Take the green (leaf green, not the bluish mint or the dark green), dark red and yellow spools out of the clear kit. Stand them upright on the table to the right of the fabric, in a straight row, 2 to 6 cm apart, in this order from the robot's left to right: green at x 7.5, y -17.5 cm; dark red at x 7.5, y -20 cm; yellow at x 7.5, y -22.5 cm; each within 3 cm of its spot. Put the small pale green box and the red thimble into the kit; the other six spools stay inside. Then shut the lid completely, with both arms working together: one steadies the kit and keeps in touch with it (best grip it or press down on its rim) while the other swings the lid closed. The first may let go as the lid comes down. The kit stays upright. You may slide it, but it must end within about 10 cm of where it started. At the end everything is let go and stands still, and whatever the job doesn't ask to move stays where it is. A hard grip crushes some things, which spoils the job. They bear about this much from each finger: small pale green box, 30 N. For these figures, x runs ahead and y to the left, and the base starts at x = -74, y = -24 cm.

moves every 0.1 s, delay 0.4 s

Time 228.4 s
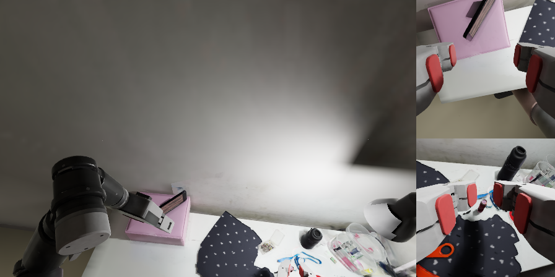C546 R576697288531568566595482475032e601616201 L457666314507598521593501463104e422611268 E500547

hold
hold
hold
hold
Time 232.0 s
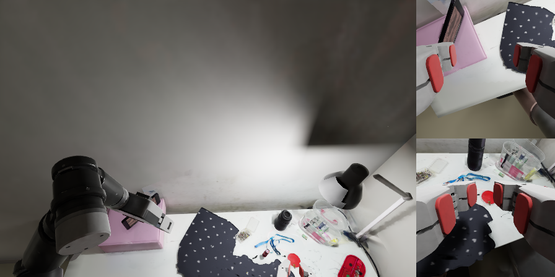C546 R579697292531568566595482474032e603616204 L460666319507598521593501463104e424611273 E500547

B497492479
B497492479
B497493479
B497493478
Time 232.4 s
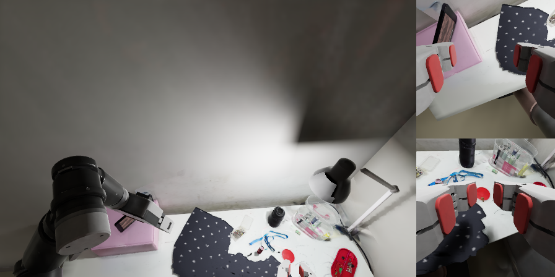C546 R579698290531568566595482475032e603616203 L459666317507598521593501463105e424612271 E500547

B497493478
B497492478
B496492479
B496492479
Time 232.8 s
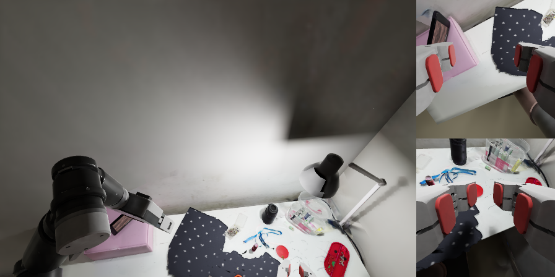C546 R576699290531568566595482474032e600617203 L457667318507598521593501462105e421613272 E500547

B496492479
B497492479
B497492479
B497493479
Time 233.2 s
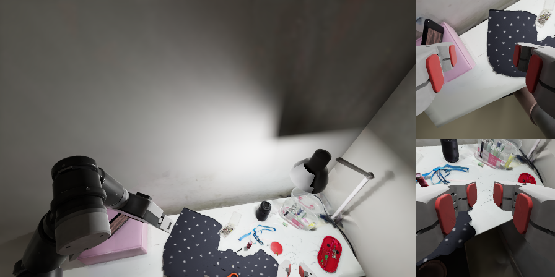C546 R575699287531568566595482475032e599617200 L456667313507598521593501463104e420612267 E500547

B497493479
B497493479
B497492479
B496492479
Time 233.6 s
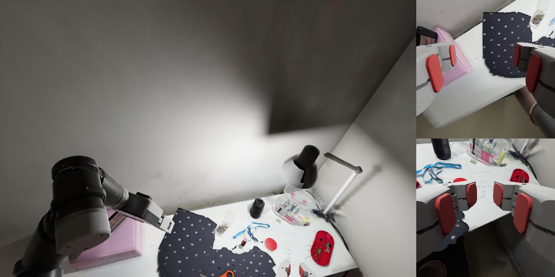C546 R577699289531568566595482475032e601618202 L458668315507598521593501463105e422613269 E500547

B496492478
B496492478
B497492479
B497492479
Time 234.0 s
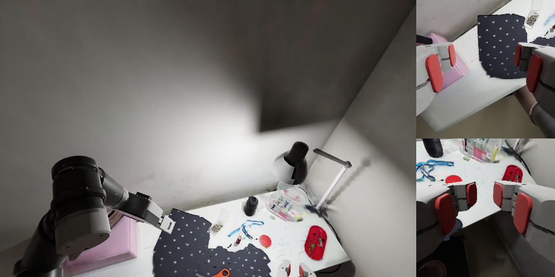C546 R578696288531568566595482475032e603614201 L459664315507598521593501463105e424610268 E500547

B498494485
B498496490
B499498494
hold
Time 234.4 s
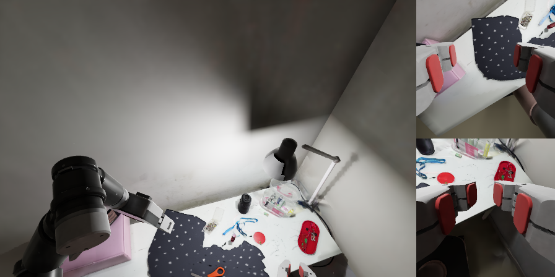C546 R576699288531568566595482474032e599617201 L457668315507598521593501463104e421613269 E500547

hold
hold
hold
hold
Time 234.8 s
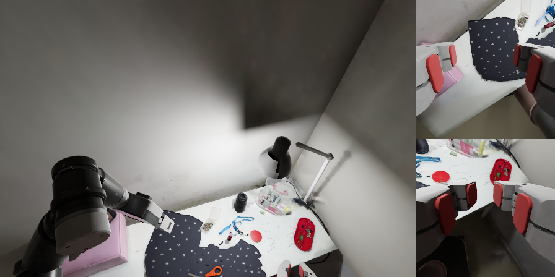C546 R576699288531568566595482474032e599617201 L456668315507598521593501463105e421613269 E500547

hold
hold
hold
hold
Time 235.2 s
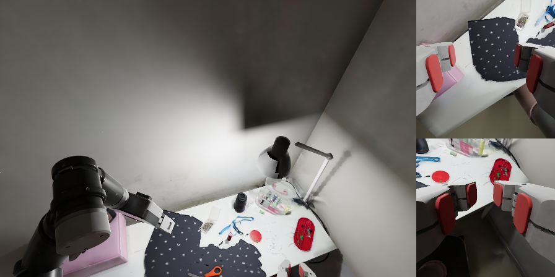C546 R575699288531568566595482475032e599617201 L456668315507598521593501463105e421613269 E500547

hold
hold
hold
hold
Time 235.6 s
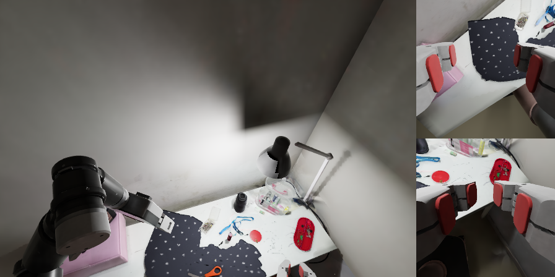C546 R575699288531568566595482475032e599617201 L456668315507598521593501463104e421613269 E500547

hold
hold
hold
hold
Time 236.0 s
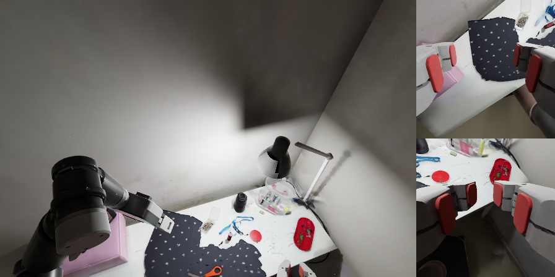C546 R575699288531568566595482475032e599617201 L456668315507598521593501463105e421613269 E500547

hold
hold
hold
hold
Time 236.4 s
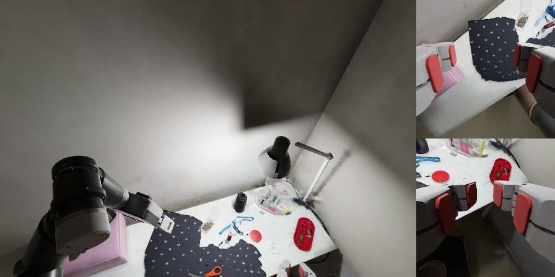C546 R575699288531568566595482475032e599617201 L456668315507598521593501463105e421613269 E500547

hold
hold
hold
hold
